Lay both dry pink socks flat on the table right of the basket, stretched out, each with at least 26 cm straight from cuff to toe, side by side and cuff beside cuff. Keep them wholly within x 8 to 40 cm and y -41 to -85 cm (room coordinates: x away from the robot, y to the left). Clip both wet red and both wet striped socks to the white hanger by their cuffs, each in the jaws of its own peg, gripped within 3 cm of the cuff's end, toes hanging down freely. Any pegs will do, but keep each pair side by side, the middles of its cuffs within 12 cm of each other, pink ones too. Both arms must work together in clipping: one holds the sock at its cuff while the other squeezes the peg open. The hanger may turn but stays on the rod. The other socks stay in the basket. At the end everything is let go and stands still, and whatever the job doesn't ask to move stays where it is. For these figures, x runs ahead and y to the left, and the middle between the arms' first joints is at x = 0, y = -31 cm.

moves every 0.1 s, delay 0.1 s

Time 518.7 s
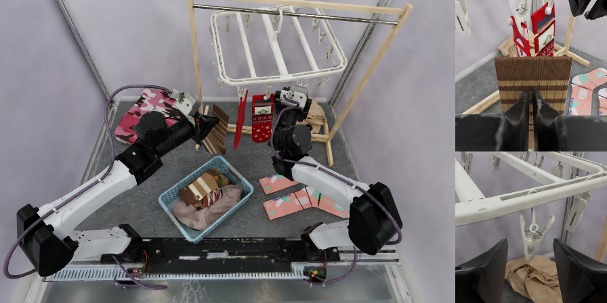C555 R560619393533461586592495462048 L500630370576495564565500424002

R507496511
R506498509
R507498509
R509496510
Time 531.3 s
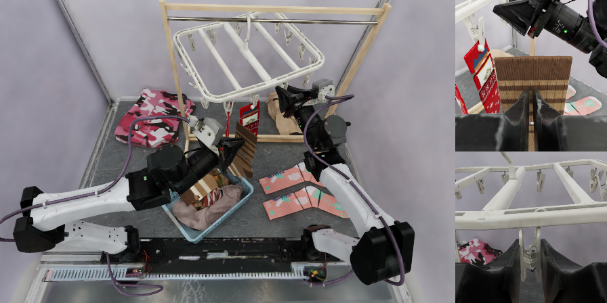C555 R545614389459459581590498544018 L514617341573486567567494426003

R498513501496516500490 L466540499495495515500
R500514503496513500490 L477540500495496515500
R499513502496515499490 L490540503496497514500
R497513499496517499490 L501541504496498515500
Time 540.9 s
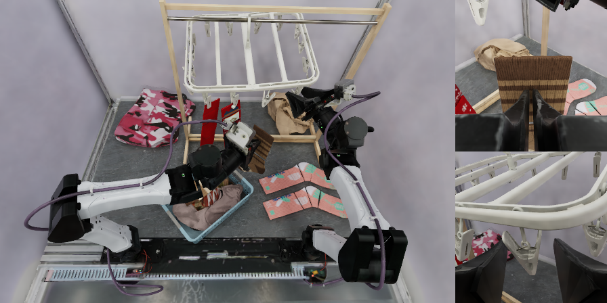C555 R556615387448462576582503558048 L530633353569492572572501430002

R494494498502498498500 L509491505503501497500
R495496498 L508490504503501497500
R497499499500498499460 L505489502503502497500
R498501500499499499460 L503490501503502497500
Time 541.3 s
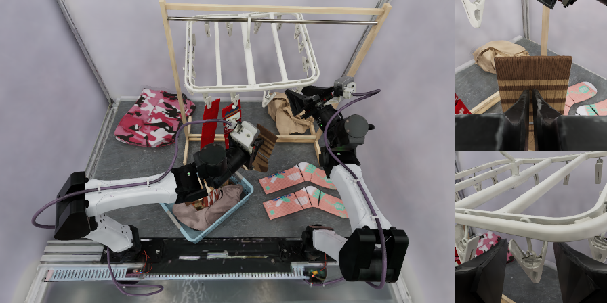C555 R554613387446461575581501558038 L533633354569491572572501431002

R498502500499499500462 L501492500503502497500
R499501500499499500482 L501492500503501497500
R500500499500499500482 L501493500503501498500
R500500499500499500482 L501494500502501498500
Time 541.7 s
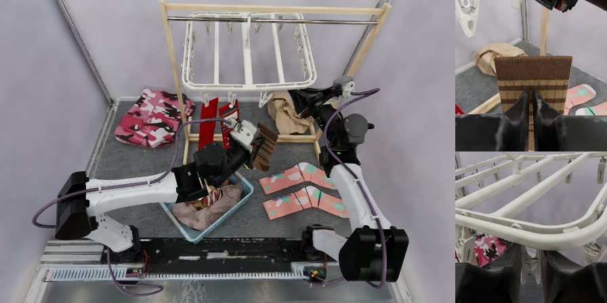C555 R554614387446462575581501559018 L533632355569490571572501430002

L501496500
L501497500
hold
hold
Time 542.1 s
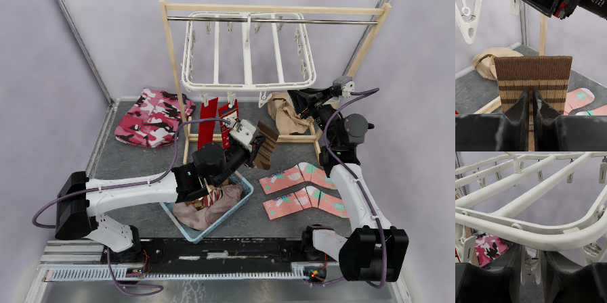C555 R554614387445462574580500560018 L533631355570488571571501430002

hold
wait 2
R500500500500497501490 L508506510501500500500
R500500500500494501490 L517511521502501499500
R499500499501492500490 L525514530502501498500
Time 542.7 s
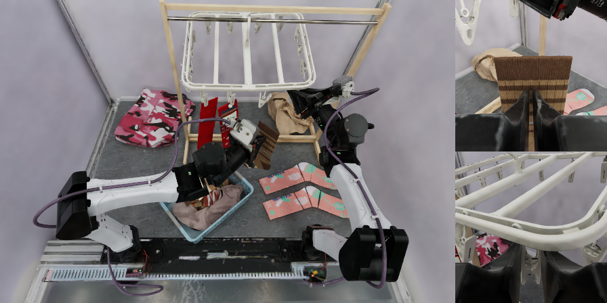C555 R553614387444462574579501561018 L535632357570487571571501430002

R499499498501490500490 L528514532503501497500
R498498496502489500490 L528507529504502495500
R497497494502488500490 L527499527505503493500
R497498494502491500490 L525494528505503493500
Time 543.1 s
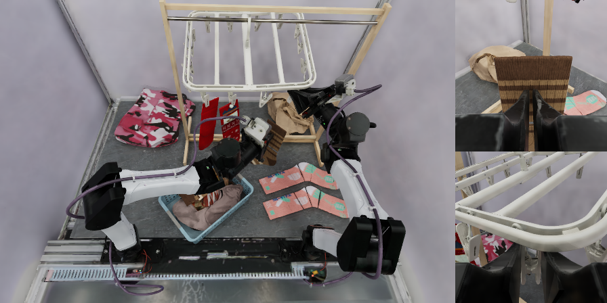C555 R554615388438462569574502568018 L544642367570488571571502430002

R498497494502494500490 L523492529505502493500
R498497494502497499490 L521490528505502494500
R499498496 L518489525504502494500
R500499498 L512489517503502495500
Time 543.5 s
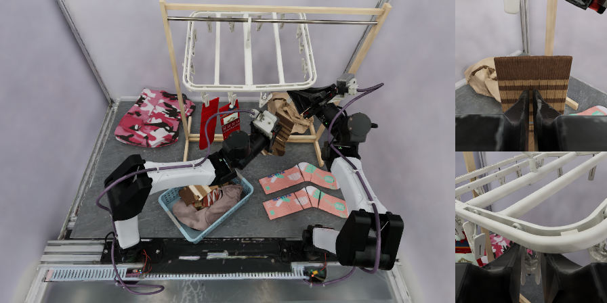C555 R553615387435461565570502571018 L551642377570483570571502429002

R500499498 L508489514503502496500
R500499498 L505489513502502496500
L505489513502501497500
L504492511501501497500
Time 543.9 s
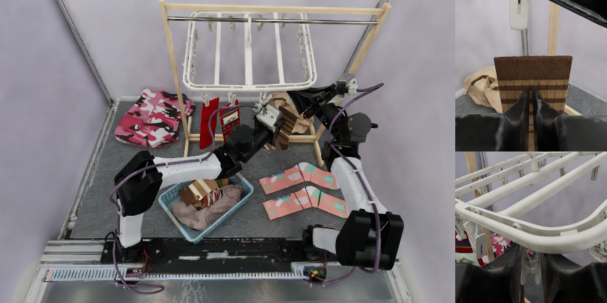C555 R553615387435461565570501571018 L553640383570479569570502429002

L501494508
L499495506
L497494506
L496494507
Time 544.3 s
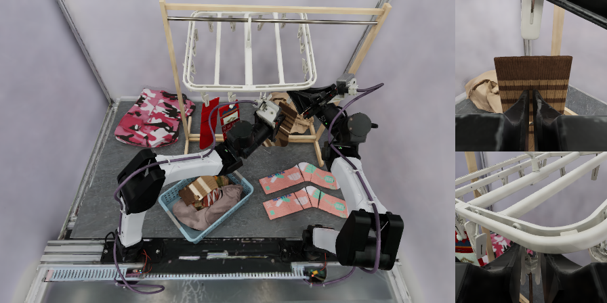C555 R553615387435461565570501571018 L553640385570479568570502429002

L496494507
L498495504
L499496502
L501497500
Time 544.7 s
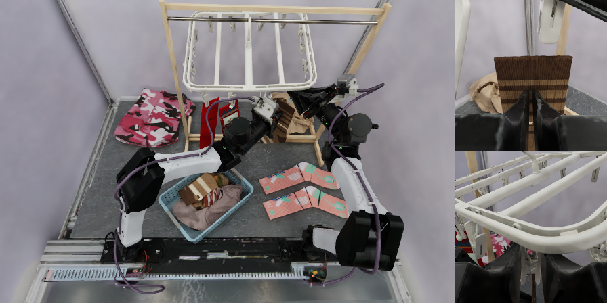C555 R553614386434461565570501571018 L551639388570478568570503429002

L502498499
L501497499
L501497499
L501498499
